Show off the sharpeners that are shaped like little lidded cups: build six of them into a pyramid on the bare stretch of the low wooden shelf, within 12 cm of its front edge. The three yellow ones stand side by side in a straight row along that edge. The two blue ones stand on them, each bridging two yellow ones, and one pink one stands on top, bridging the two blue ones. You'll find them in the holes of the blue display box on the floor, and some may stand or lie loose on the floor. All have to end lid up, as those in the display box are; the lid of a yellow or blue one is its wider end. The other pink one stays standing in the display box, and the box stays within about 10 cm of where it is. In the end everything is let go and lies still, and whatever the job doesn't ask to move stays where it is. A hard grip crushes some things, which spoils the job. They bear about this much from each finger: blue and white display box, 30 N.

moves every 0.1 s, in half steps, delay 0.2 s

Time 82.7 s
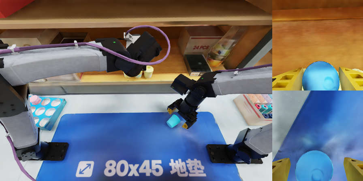C553 R548636305485598488560500420071 L494586357501551586600500499045

L490502503
L490502501
L490504499
L492502499
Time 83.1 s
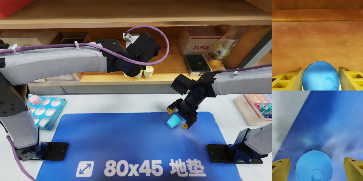C553 R548636305485598488560500420071 L494586358502550587600497499045

L494502499
L496502498
L496502498
L496502498
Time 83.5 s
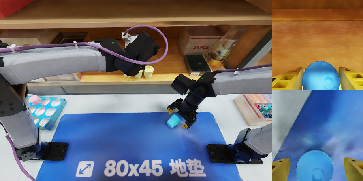C553 R548636305485598488560500420071 L493586358502550586600497499045

L496502498
L496502498
L496502498
L496502498
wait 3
R500500498500500500460 L498502498500500502528
R500500498500500500460 L498502498500500502528
R500500498500500500460 L500500498500500502524
R500500498500500500460 L508488501
